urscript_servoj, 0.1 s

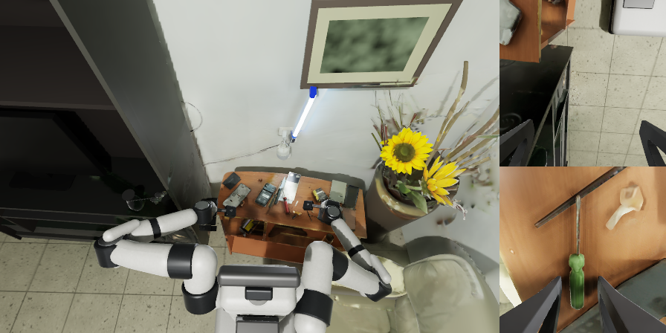R joints 5 57 -11 -123 -41 40 -82, 388 -313 13, 0 -1 -100, 96 -27 0, 30. L joints -55 74 -75 -141 -7 59 -56, 314 200 164, 4 5 -100, -100 -3 -4, 89. Camera -126 7 1279, 53 2 -85, 2 -100 -2
servoj([0.0916, 0.9922, -0.1977, -2.1439, -0.7232, 0.6960, -1.4370]) # right
rq_move(169) # right
servoj([-0.9618, 1.2950, -1.3022, -2.4525, -0.1230, 1.0315, -0.9859]) # left
rq_move(3) # left

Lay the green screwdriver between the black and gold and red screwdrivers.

servoj([0.0939, 0.9979, -0.1975, -2.1483, -0.7185, 0.6986, -1.4332]) # right
rq_move(248) # right
